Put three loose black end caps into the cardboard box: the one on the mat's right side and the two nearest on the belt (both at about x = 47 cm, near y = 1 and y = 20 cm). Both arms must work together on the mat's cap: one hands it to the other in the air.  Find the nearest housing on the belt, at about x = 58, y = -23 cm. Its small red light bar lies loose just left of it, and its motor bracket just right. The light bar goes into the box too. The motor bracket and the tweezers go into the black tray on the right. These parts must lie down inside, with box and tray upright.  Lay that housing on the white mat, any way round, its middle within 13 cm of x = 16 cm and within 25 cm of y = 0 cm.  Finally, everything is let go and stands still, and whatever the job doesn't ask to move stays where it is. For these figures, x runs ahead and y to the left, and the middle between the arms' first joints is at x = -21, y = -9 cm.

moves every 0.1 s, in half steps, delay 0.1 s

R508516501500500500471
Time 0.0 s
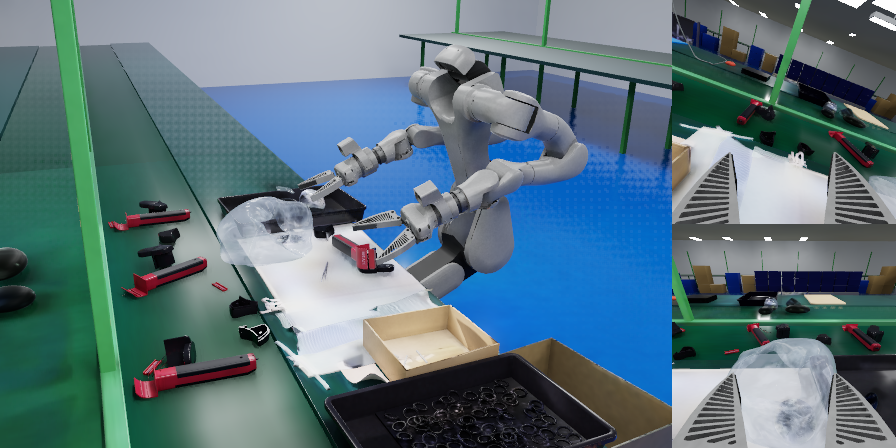C520 R475659760413537467465501594119e636616792 L515655637410533472461467586119e667618705

R518534502501500498471
R535546508501500496487
R546544514504500495500
R554544521503500491500e522440523
R556542526502500488500e519440524
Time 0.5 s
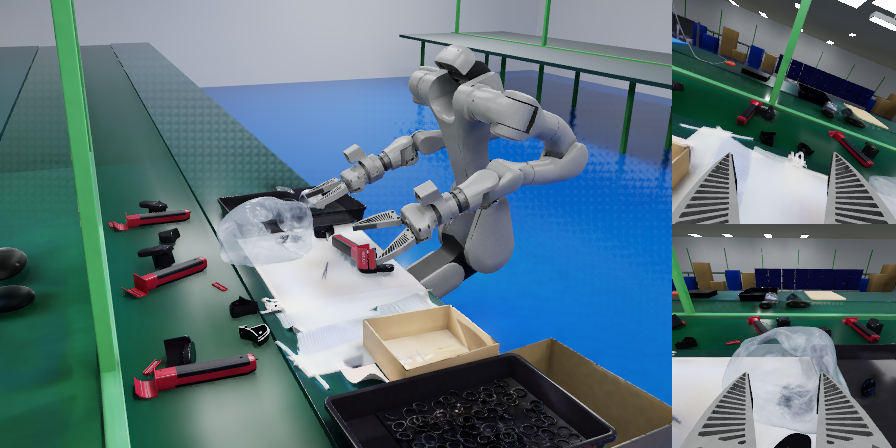C520 R481667762414538467465500594088e639609793 L515655637410533472461467586119e667618705

R536526519503500492500
R527526518503500491500
R526528518503500491500
R527530520503500491500
R518520515503500492500
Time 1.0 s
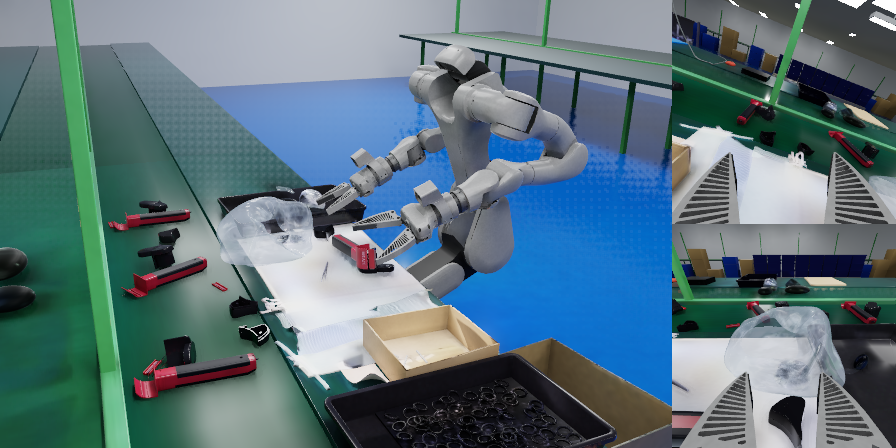C520 R489674767417545468465501594088e642601796 L515655637410533472461467586119e667618705

R515516512503500492500
R516514510503498492500
R516514510502498494500e501488515
R514512509504498495500
R512510508504498495500
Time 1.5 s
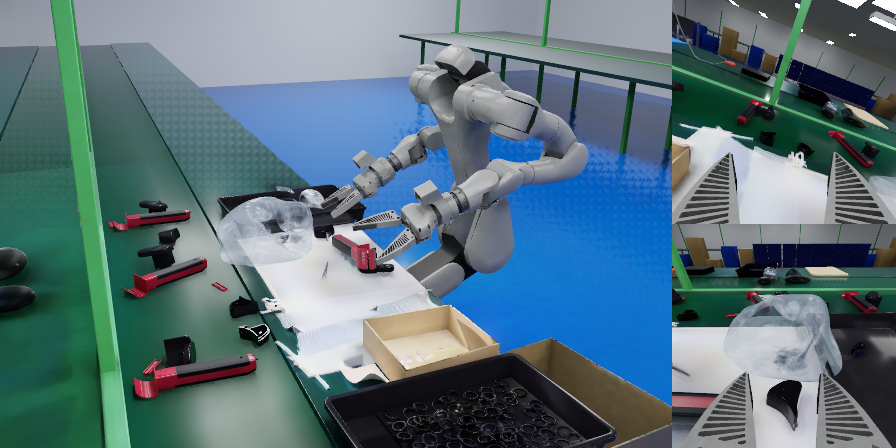C520 R493677769420550468464501593089e642599797 L515655637410533472461467586119e667618705

R510510508
R510508508501500496500
R511508506501500496500
R509508505501498496500
R507506505
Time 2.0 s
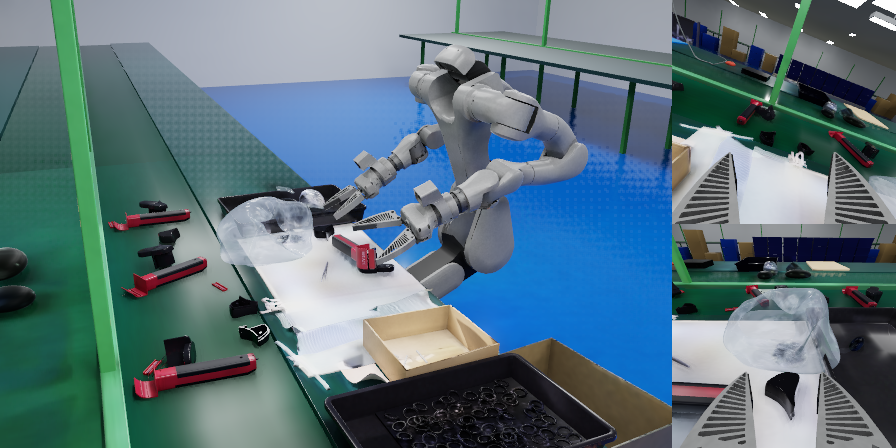C520 R495679771421553469464501593089e642598798 L515655637410533472461467586119e667618705

R504504501
hold
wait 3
R489526494503496497496
R481546489506490496500
R477536488505492498500
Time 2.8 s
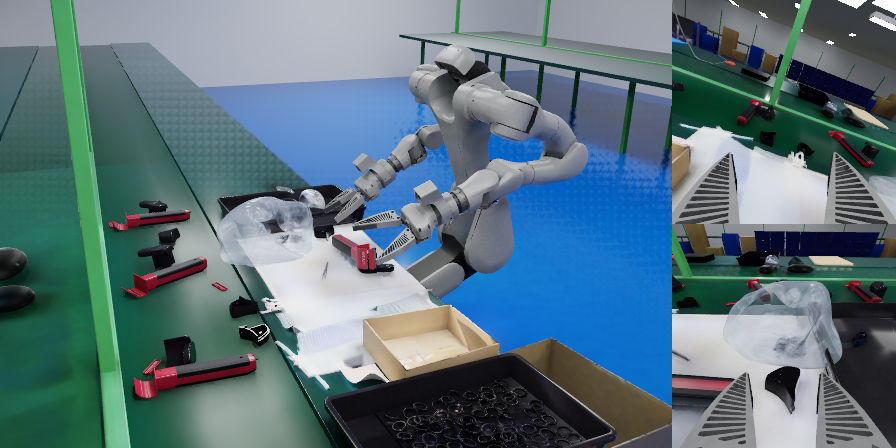C520 R495683770423555468461500592087e641600800 L515655637410533472461467586119e667618705

R476526489
R477524492
R480524491
R482520491
R486516493
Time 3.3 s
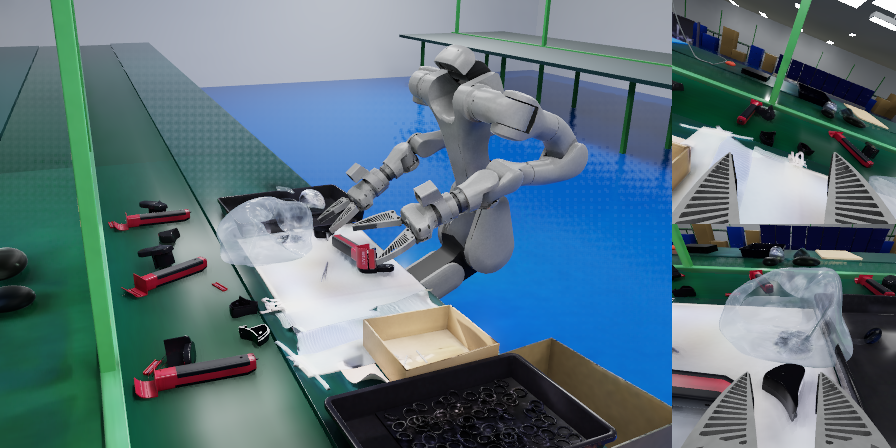C520 R490690768425557467459499591085e637611802 L515655637410533472461467586119e667618705

R487512493
R491508495
R491508495
R491508497
R491508497
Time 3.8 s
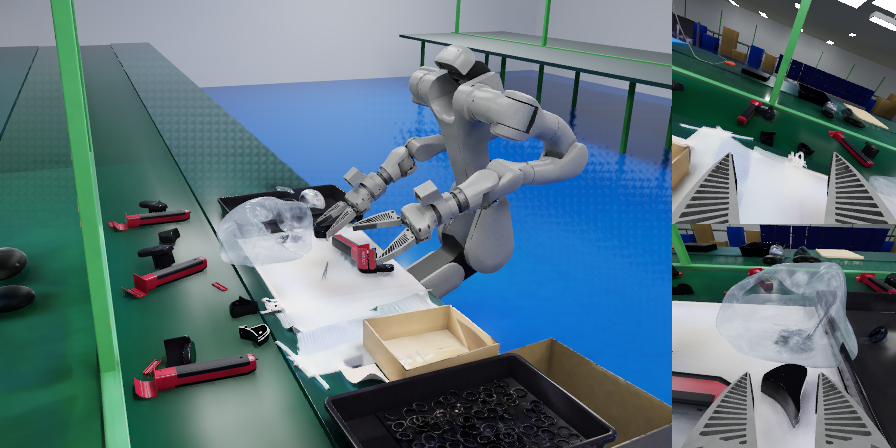C520 R488693767425557467459499591085e635615802 L515655637410533472461467586119e667618705

R491508495
R495506496
R496502499
hold
R496498499
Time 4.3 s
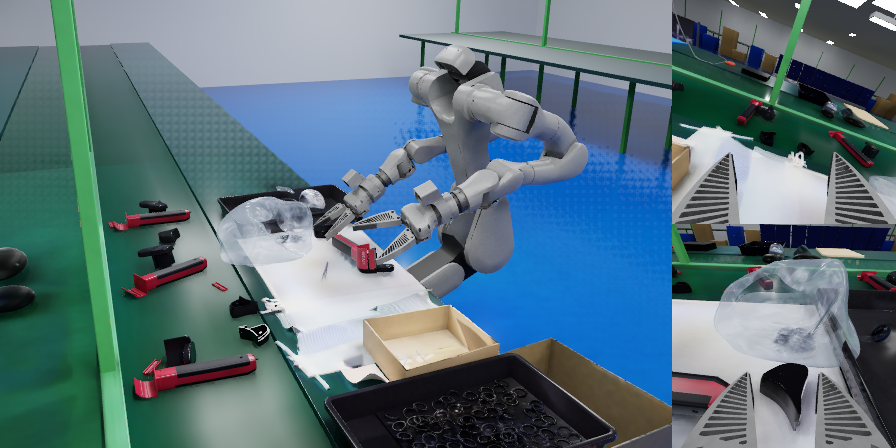C520 R488695767425557467459499591085e634617802 L515655637410533472461467586119e667618705

R496498499
hold
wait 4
R501502498500500500460
R501500498500500500460
R500500500500500500474
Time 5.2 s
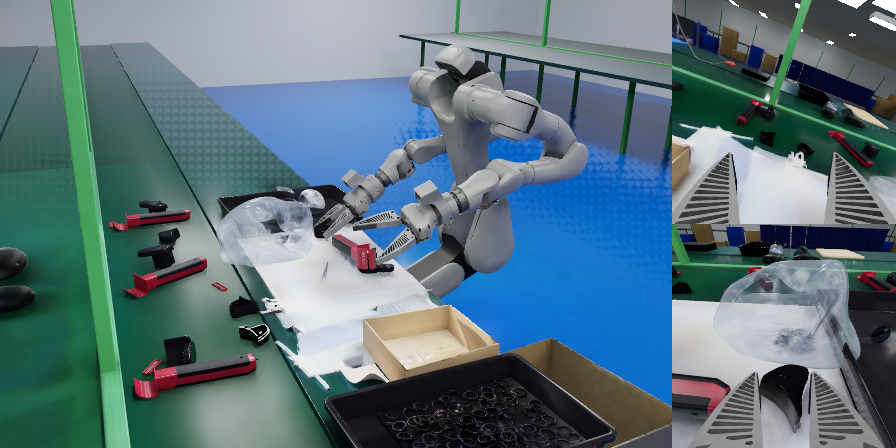C520 R487694767424556467459499591064e634617802 L515655637410533472461467586119e667618705

R500500500500500500478
R500500500500500500478
R500500500500500500478
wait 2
R504480501
R508462503499500502490
R516440510499500504490
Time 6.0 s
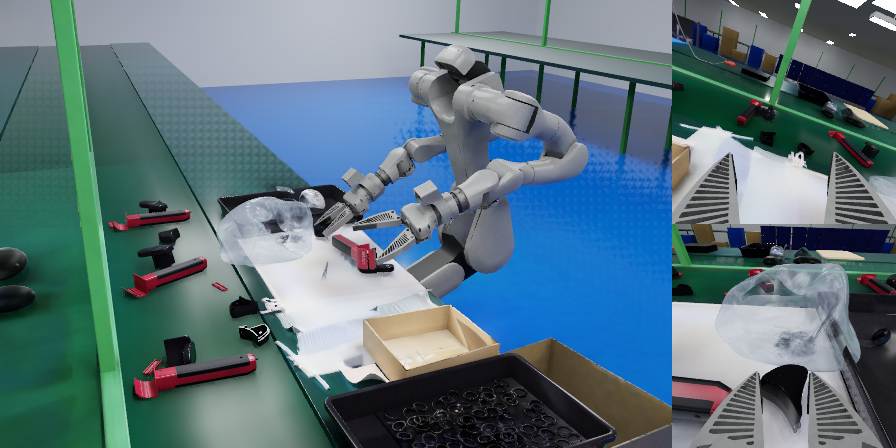C520 R487692766424556467459499591062e634616802 L515655637410533472461467586119e667618705

R520426509498500506490
R515452505
R509486505
R503498503
hold
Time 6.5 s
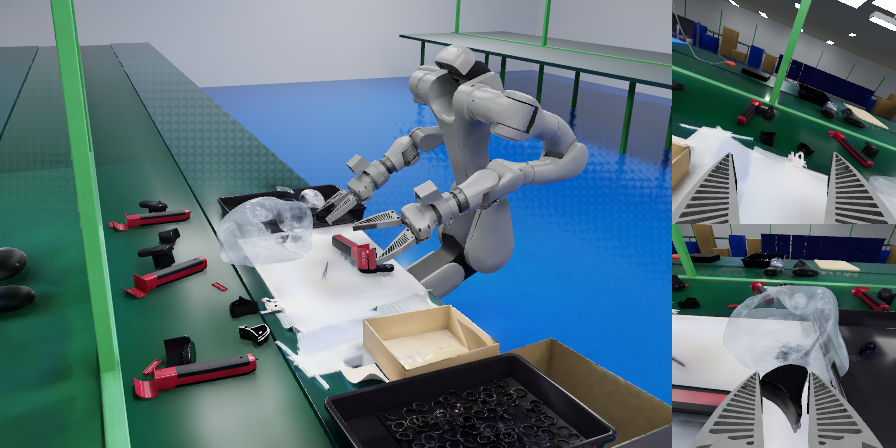C520 R490682768423554466459498591062e638607802 L515655637410533472461467586119e667618705

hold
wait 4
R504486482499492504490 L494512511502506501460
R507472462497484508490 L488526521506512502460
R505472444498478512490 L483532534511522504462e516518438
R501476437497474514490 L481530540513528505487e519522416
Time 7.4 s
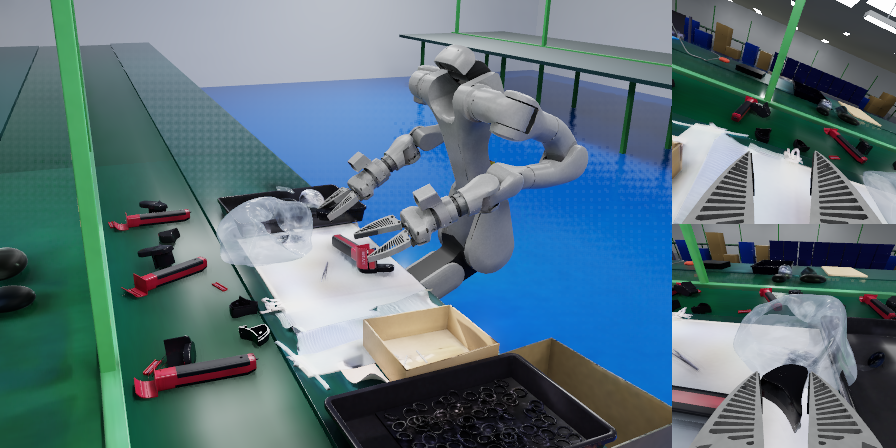C520 R490678764423551462455499589062e639606803 L514657639409533475464466587075e667619704

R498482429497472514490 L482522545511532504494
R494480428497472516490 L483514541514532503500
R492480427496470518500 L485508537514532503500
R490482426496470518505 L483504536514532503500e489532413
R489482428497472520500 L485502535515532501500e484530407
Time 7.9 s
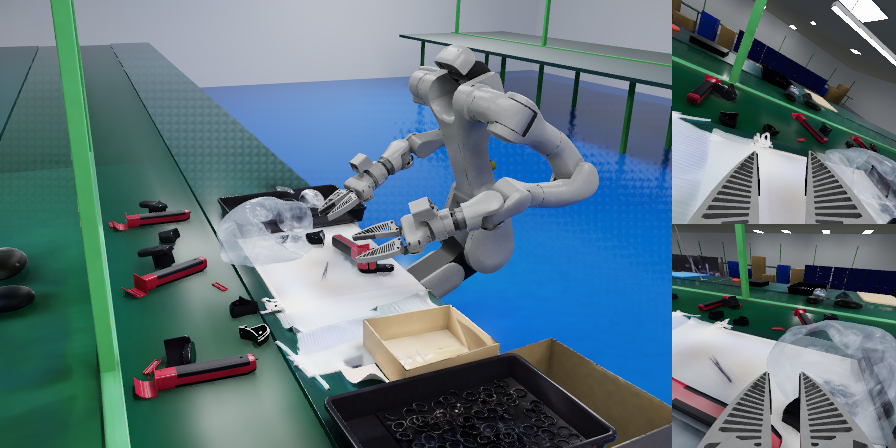C520 R490672745430539441434494575037e634611811 L510661650405530506491452587061e668626685

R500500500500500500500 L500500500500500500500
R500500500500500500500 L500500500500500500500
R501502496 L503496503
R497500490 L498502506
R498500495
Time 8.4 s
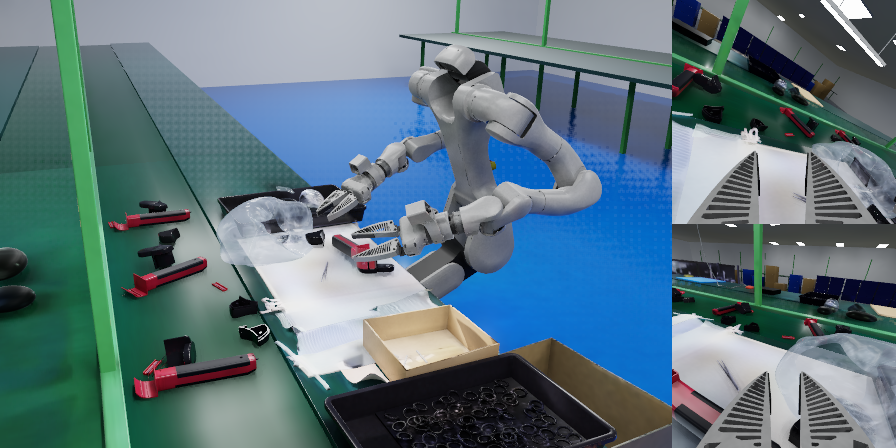C520 R490671741432535436429491570038e630615813 L509661652406530515498449586061e667629678

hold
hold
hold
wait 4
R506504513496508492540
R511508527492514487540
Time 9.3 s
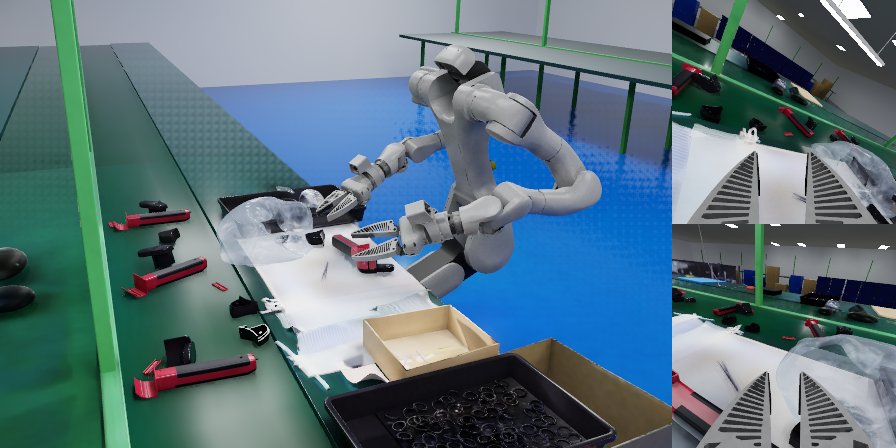C520 R489671740432535435429491570038e630616813 L509661653406530515498449586061e667629677

R511506534490524481540
R505506534491530478529
R503504529491532478519
R501506526492534480507
R502508524496536482500
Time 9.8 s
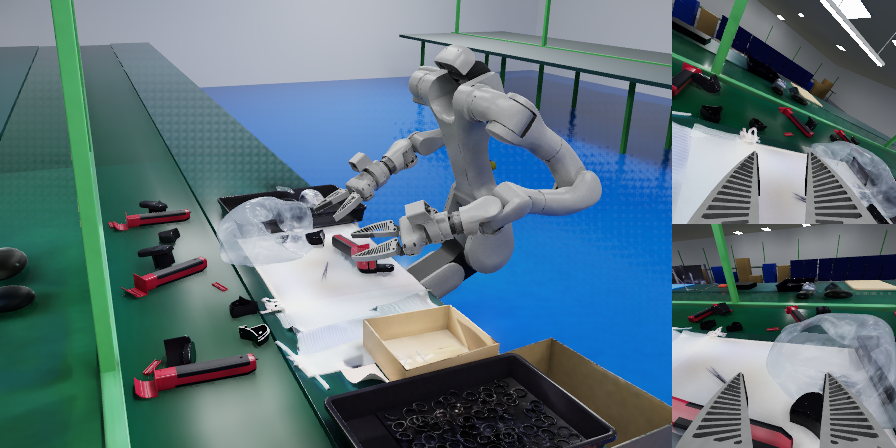C520 R491673747425542448446508584102e637609805 L509661653406530515498449586061e667629677

R501508526500536483500
R502508524502536484500
R502510524502536482500
R501510522504536482500
R495508520505536485500
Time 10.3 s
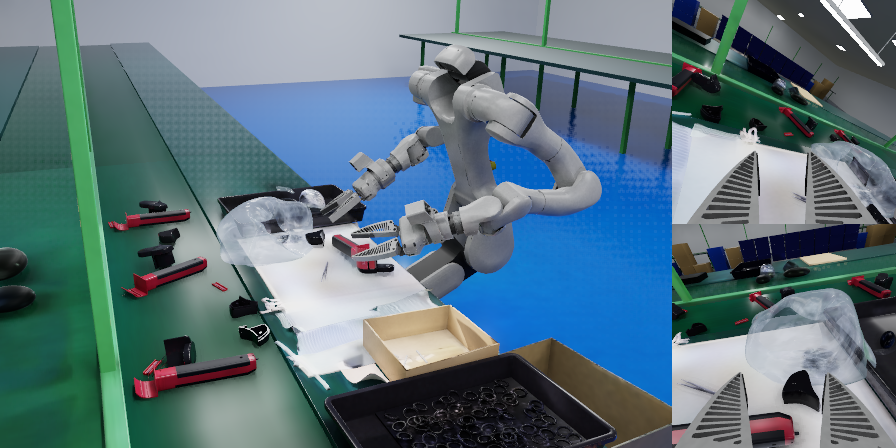C520 R492676752421555473477514596102e641606793 L509661653406530515498449586061e667629677

R495510515506526489500
R492508512504516495500
R495508509503512497500
R498510506501510496500
R498510506501510496500e491522490
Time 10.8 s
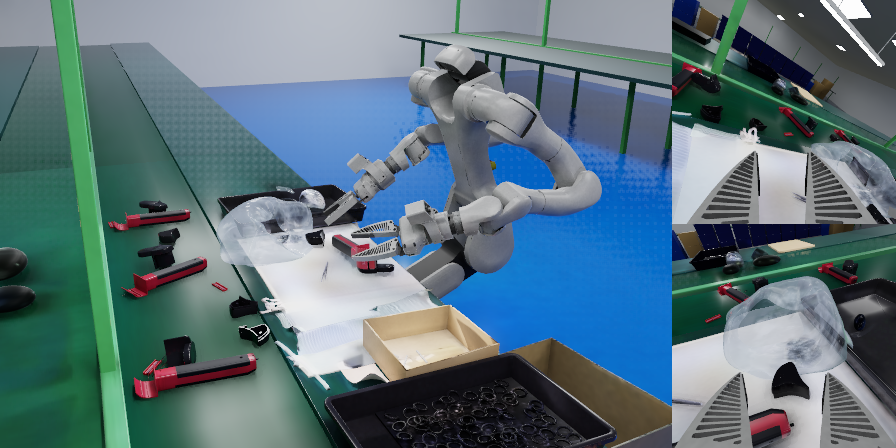C520 R492679755422561489494511599102e639610784 L509661653406530515498449586061e667629677

R497510508503510497500e488524492
R497508501501508496500
R499504502
R499500504
R499500502
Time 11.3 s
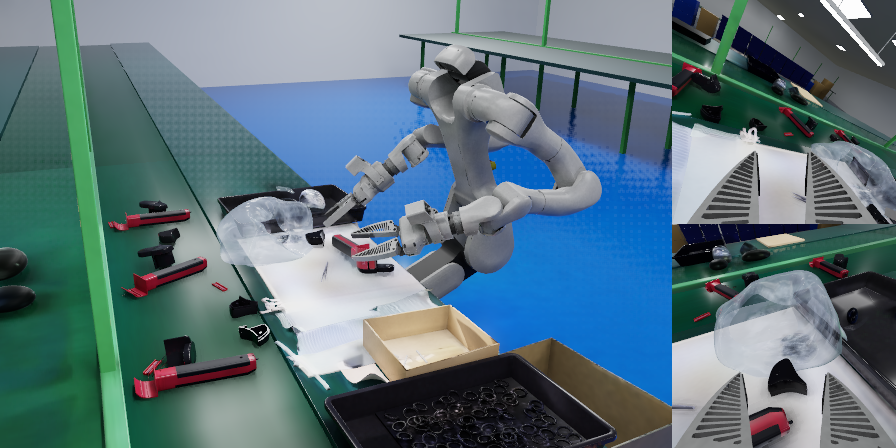C520 R492681756423564495501510599102e637615780 L509661653406530515498449586061e667629677

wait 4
R495526502504500495500
R491546501506500494500
R488540504506500496500
R486532504
R484528503e481534506
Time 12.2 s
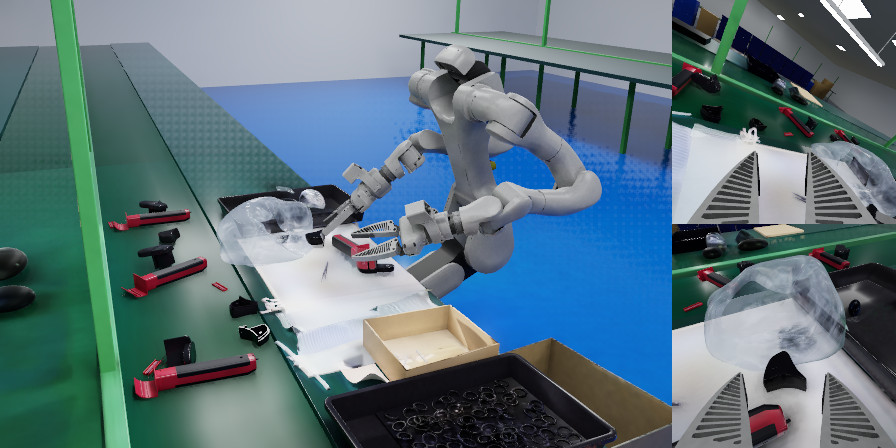C520 R491688756425567497502506600102e634619777 L509661653406530515498449586061e667629677

R484524498e481532512
R483514500
R487512502
R490510503
R494506500e491516514
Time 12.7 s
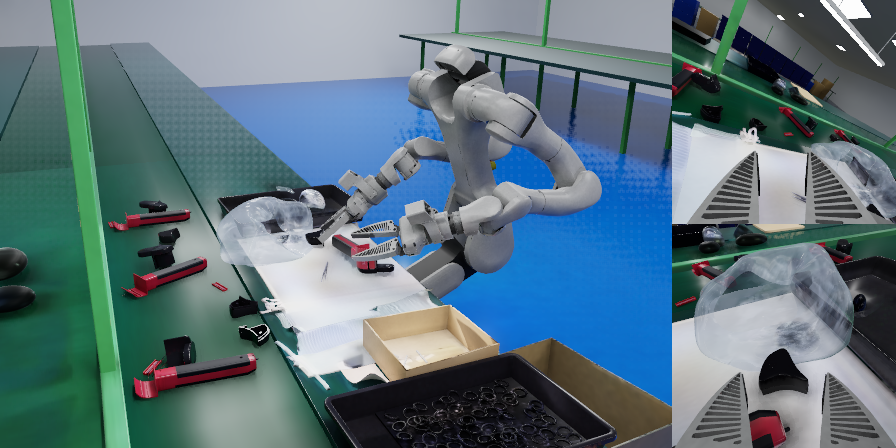C520 R488693756426567497502506600102e631625778 L509661653406530515498449586061e667629677

R494506500e490518517
R490506503
R490506503
R490506503
R493506502
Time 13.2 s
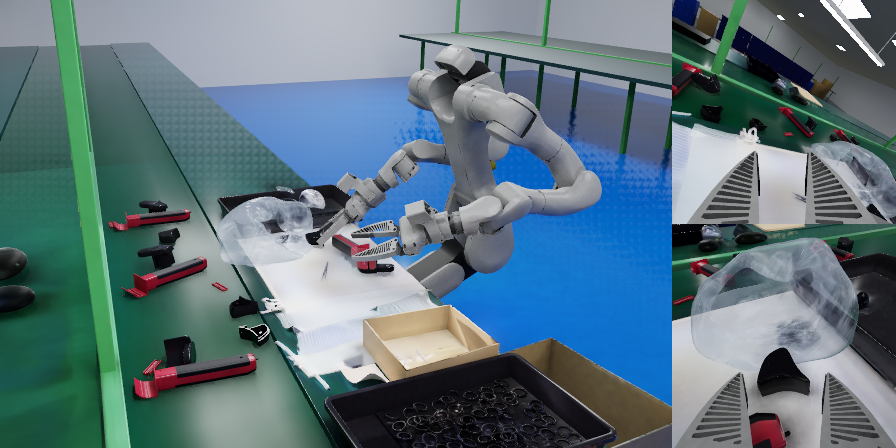C520 R487695756426567497502506600102e630627780 L509661653406530515498449586061e667629677

R496502501e493510513
Re493508513
R495498502
R497498503
hold
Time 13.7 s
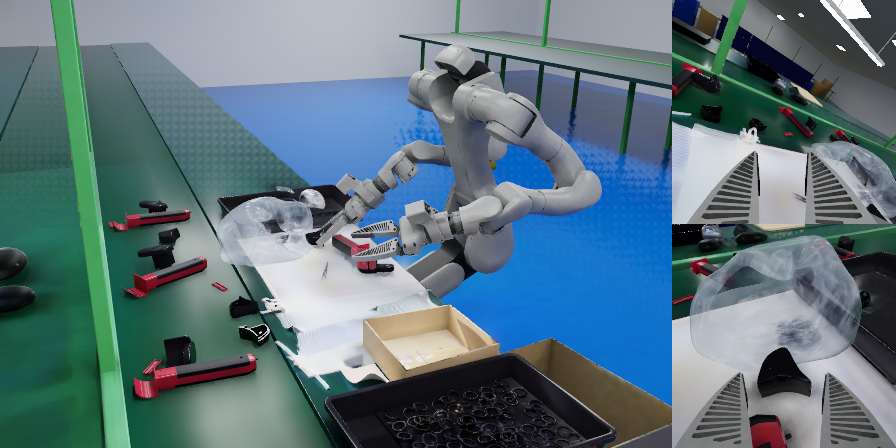C520 R486696756426567497502507600102e629628781 L509661653406530515498449586061e667629677

hold
hold
hold
R500500500500500500460
R500500500500500500460
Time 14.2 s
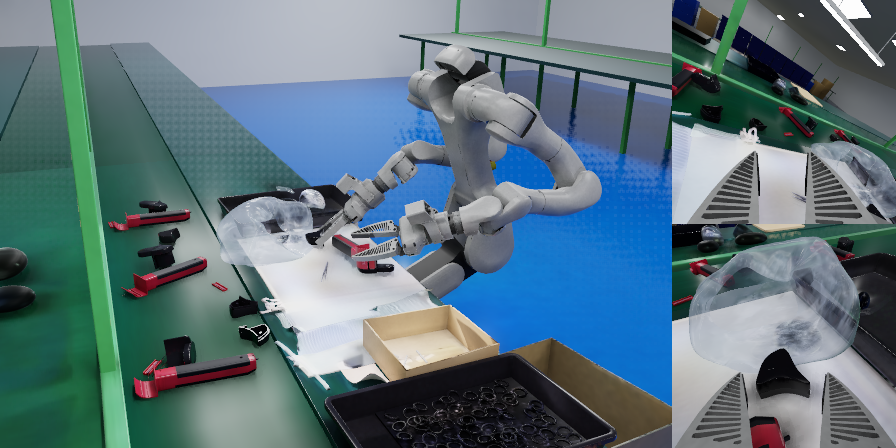C520 R486696756425567497502507600093e629628781 L509661653406530515498449586061e667629677

R500500500500500500462
R500500500500500500473
R500500500500500500473
R500500500500500500473
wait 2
R513480500
R524460498499500502490
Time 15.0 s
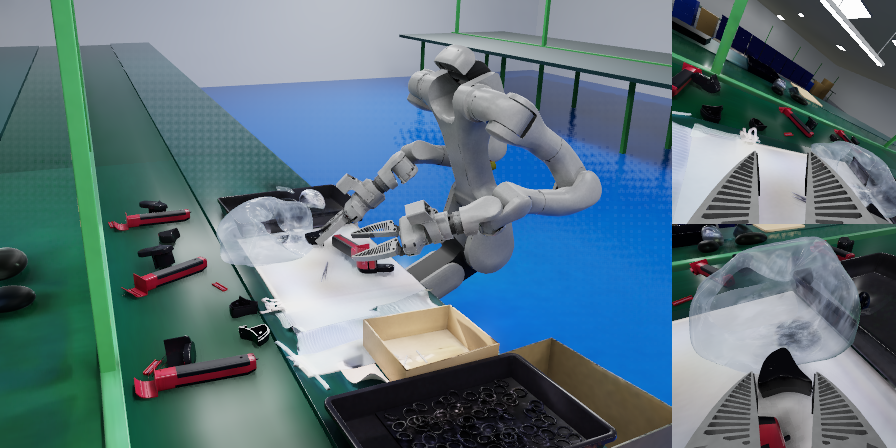C520 R486696756425567497502507600075e629628781 L509661653406530515498449586061e667629677

R546436497499498504490
R556420499501500504490
R540452501
R516488502
R504500501
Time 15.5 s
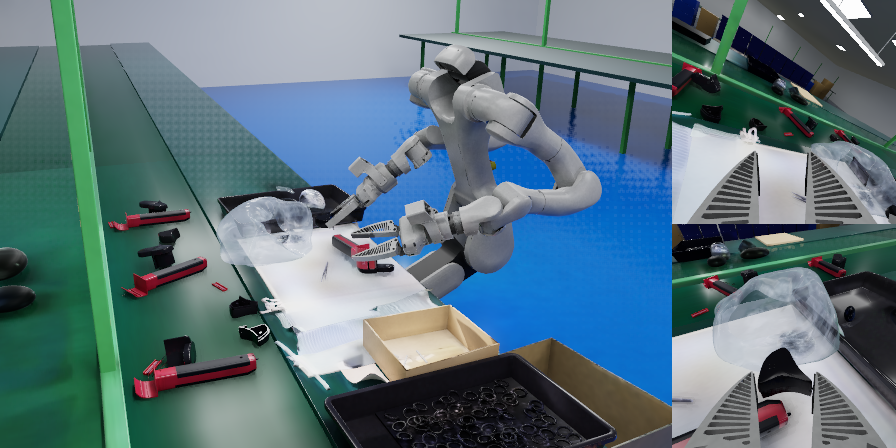C520 R494682756423564497502507600075e636617789 L509661653406530515498449586061e667629677

hold
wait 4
R501500479499494504490 L495500507502504501500
R504498459497488509490 L493498514504508499500
R503496439495478515490 L491496518506512500500
R501494430494472517490 L489496519508514501500
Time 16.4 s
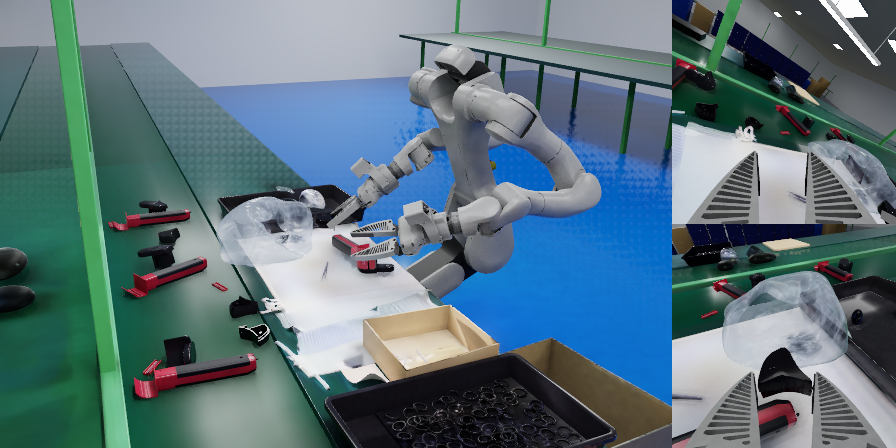C520 R494681752422562494498508600075e636616793 L509661654406529518500447585061e666630676

R497490431493470519490 L489496519508514501500
R496486433493468519490 L491494520506514500500
R496484433493466519490 L493492521507514498500
R496484435491466520490 L493494521509514499500
R495482437491468520490 L491494520508514501500
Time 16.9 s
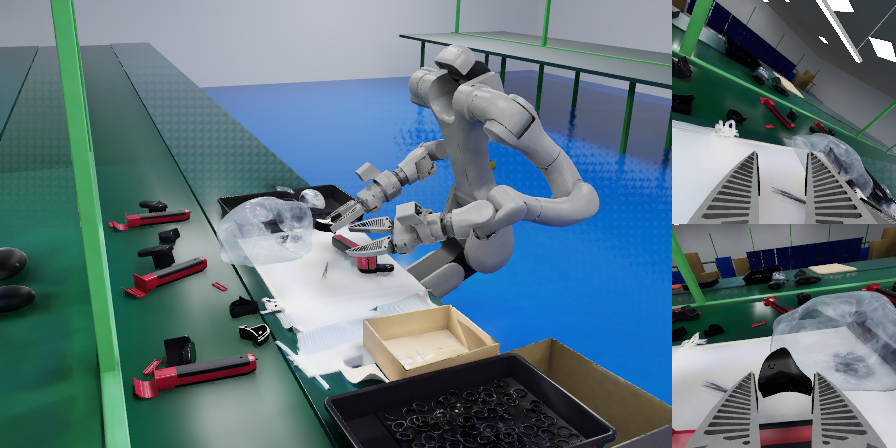C520 R494678735418548469471512595075e633616808 L507660659409528531510441580061e662634667

R492480438491468520490e468524535 L491494520506514500500
R492478440491466520490 L493494521507514498500
R491476442491466520490 L492494523507516498500
R493474442491466520490 L492494523508516501500
R492474444491468520490 L491494524508514501500
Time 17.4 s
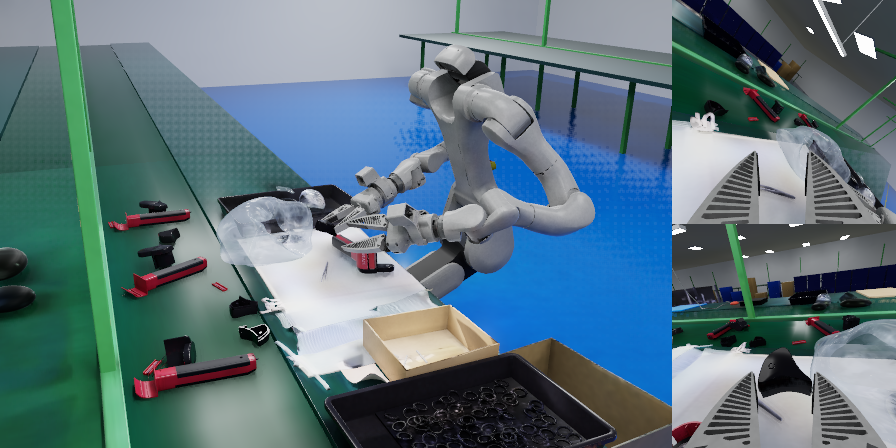C520 R493672717426529440440512579074e623622819 L505658666415525546520435573061e656637656

R491474448491468518490 L491496526507514498500
R490474450491466518490 L490494528507514498500e480492450
R490474450489466519490 L490492528506514500500e483488447
R490476450489468519490 L489496524504512499500
R489482473495482515490 L493496514504508501500
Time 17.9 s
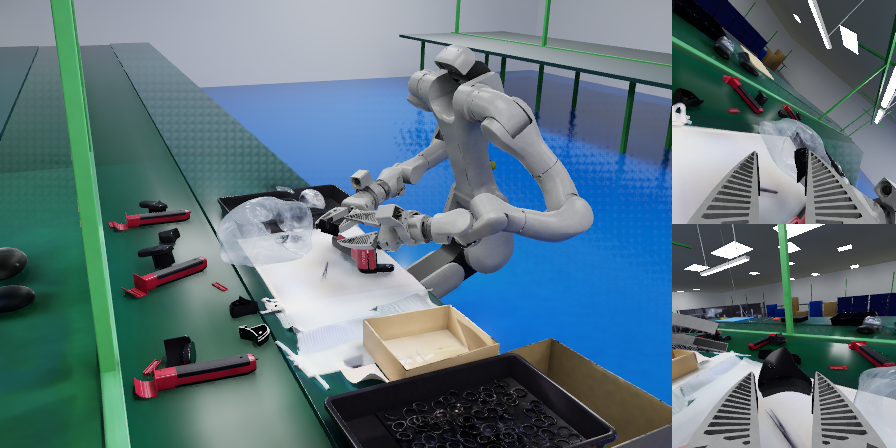C520 R493667705442515420420508560074e610631824 L503657672421523557528430566061e651637647

R487482476495484513490 L495496513504508501500
R493484472493480513490 L495496515504508499500e489490471
R490482473493480513490 L493496514503506499500e488488468
R491486484495488509490 L494500506
R495488485495490507490 L495498507502504501500
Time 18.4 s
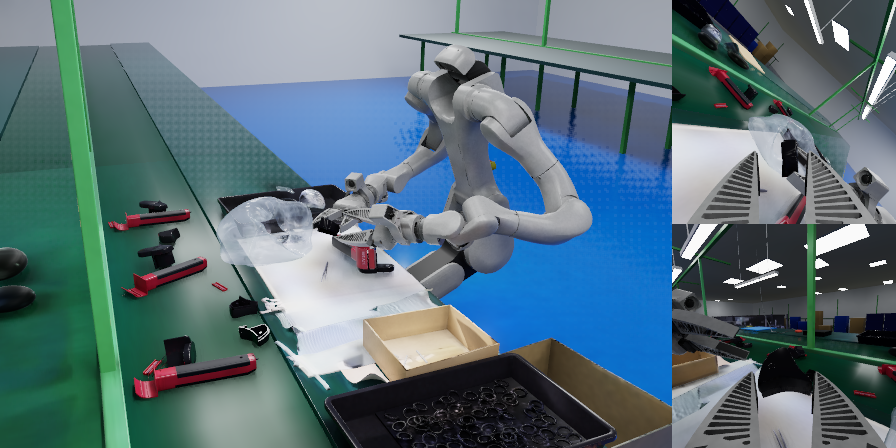C520 R493664697457504410410501543074e598639824 L502656677425521563532428561061e647636640

R497488484496490505490 L495494509
R495488485495490507490 L495494507
R496490486496492505490 L497498508502502501500e498488482
R496490488496492505490 L497498509502504501500e497486478
R498490489496492505490 L497502503
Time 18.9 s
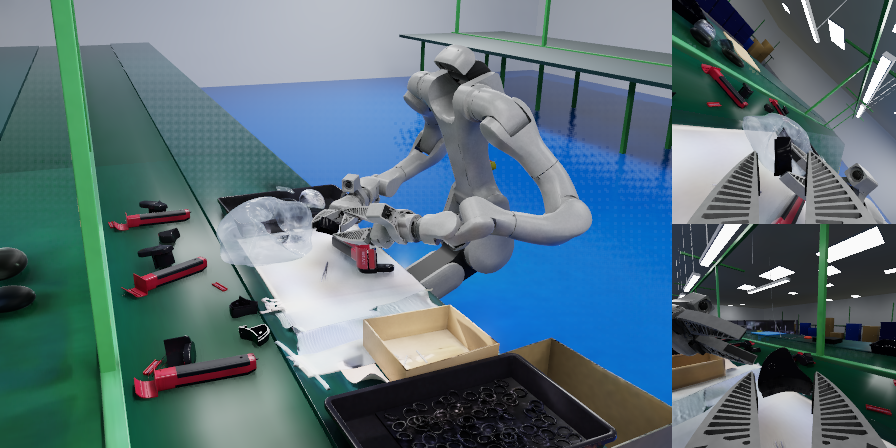C520 R493662693464500407407499536074e593642823 L502655679427519566534427559061e646635638

R495490490496492505490 L497498503500502500500
R494490492497494503490 L496496505
R496492494 L497498503
R497494497
R498496499
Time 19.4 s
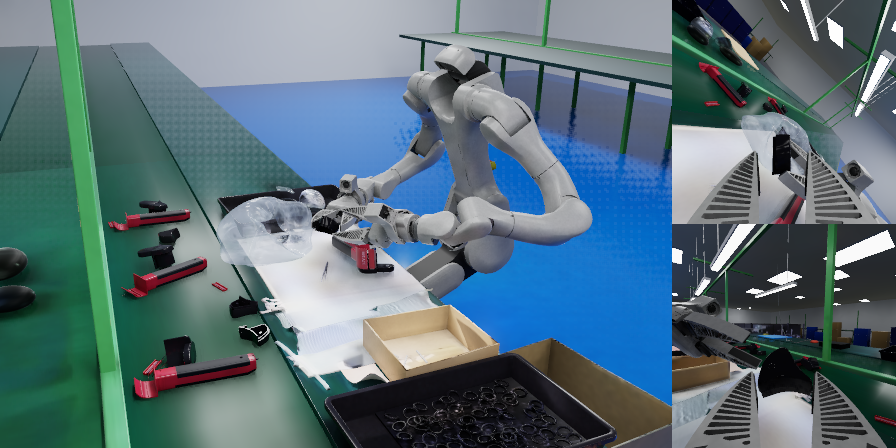C520 R492661691468498405405497532074e589644822 L501655680428519567535427558061e645634636

R498496499
R498496499
R498496499
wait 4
L486506514
L475512527
L470508525
L476504513
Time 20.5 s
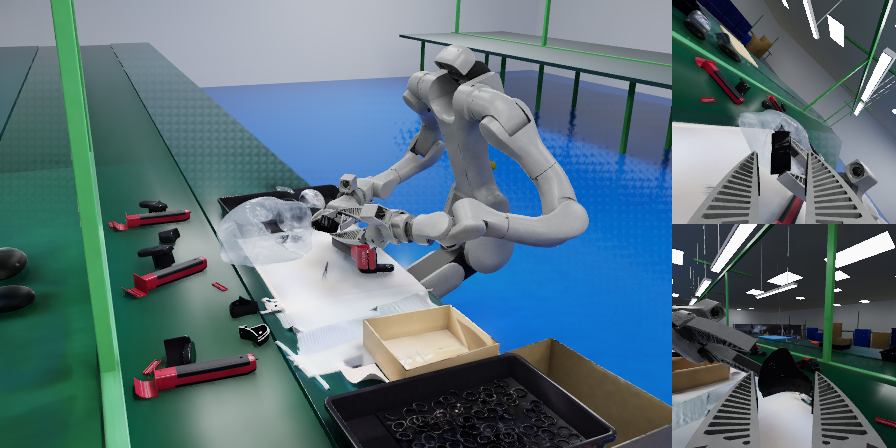C520 R492661691468497405405497532074e589644822 L499657684429519567535426558061e643636636

L478500507
L481502506
L481502506e487502493
L484502503e490500492
L487500502
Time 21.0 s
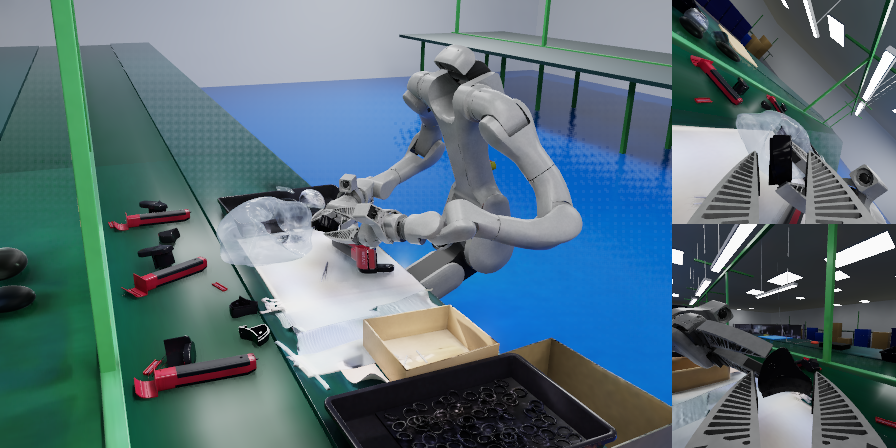C520 R492661691468497405405497532074e589644822 L495658688429519567535426558061e640639637

L487500502
L487500502
L487500502
L489500500
L493500495
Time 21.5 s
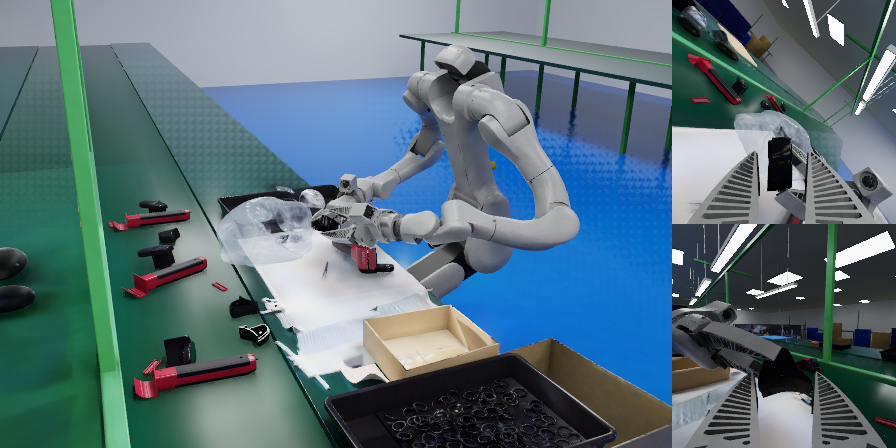C520 R492661691468497405405497532074e589644822 L493658690429519567535426558061e638639636

L494500494
L494500494
L496500494
L496500494
L498502495
L498502495
